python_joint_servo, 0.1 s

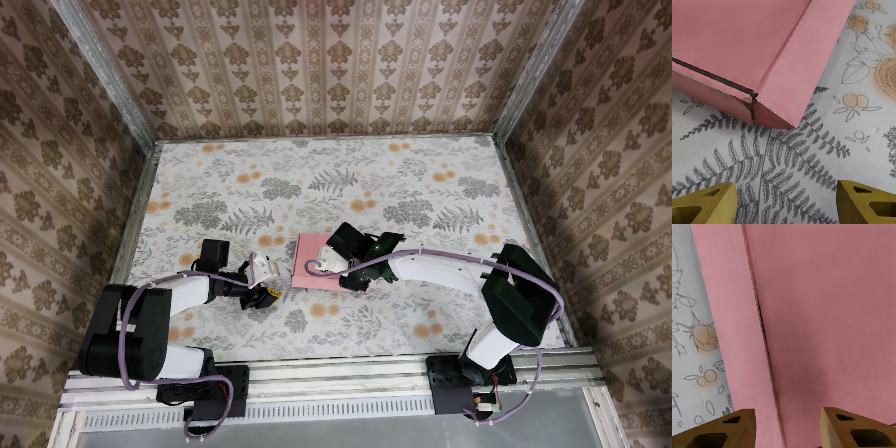R joints 53 93 59 -36 6 -24, 229 -36 72, 28 20 -94, 93 -28 22, 26. L joints -8 81 22 -6 46 52, 219 154 33, 18 -75 -64, -95 -30 8, 39. Camera -146 25 935, 52 -3 -86, -5 -100 1
right.servo_j([0.917, 1.630, 1.024, -0.621, 0.097, -0.422])
right.gripper.move(0.026)
left.servo_j([-0.139, 1.419, 0.389, -0.104, 0.795, 0.905])
left.gripper.move(0.039)

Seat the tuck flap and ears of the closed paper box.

right.servo_j([0.981, 1.801, 1.227, -0.876, 0.226, -0.473])
right.gripper.move(0.029)
left.servo_j([-0.130, 1.402, 0.396, -0.022, 0.844, 0.895])
left.gripper.move(0.040)
